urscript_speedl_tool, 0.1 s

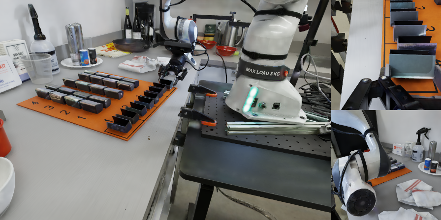R 24 321 812, -35 48 -80, -91 2 41, 64. Camera 350, 3 50 87, 100 -5 0

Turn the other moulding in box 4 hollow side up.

speedl(in_tool([-0.006, -0.001, 0.006, 0.02, -0.05, -0.02]), a=5)
rq_move(104)
